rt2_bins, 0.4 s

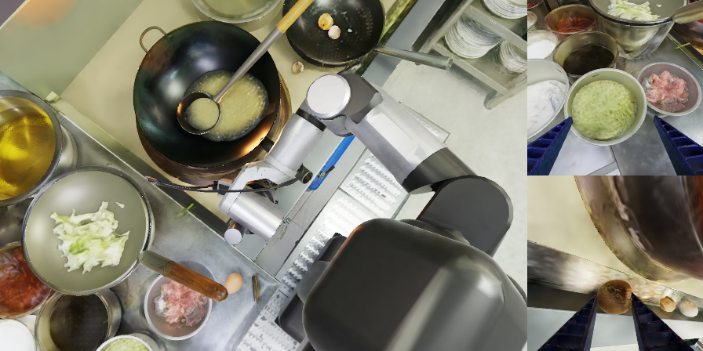R 318 -147 25, 19 -33 -93, 45 -81 38, 42. L 246 418 174, 75 -31 -59, -38 -93 0, 103. Camera 212 4 981, 12 -17 -98, -80 -59 0

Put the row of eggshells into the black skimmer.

0 128 129 139 128 128 129 158 128 128 128 128 128 128 0
